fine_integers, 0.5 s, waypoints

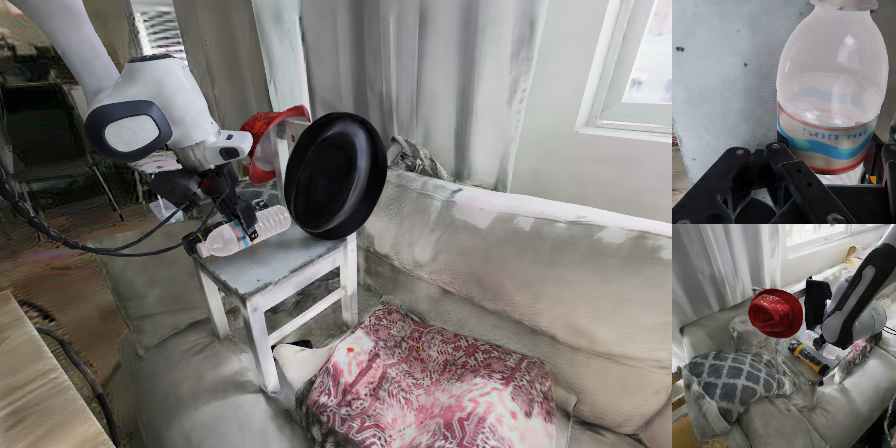R 506 123 340, 25 -3 -97, 14 99 0, 52. Camera 160 -414 658, 68 57 -46, 62 -79 -6
50572,12250,34027,1986,28751,-249,5219

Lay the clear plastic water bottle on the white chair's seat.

52098,12512,32967,1921,28624,-236,1280
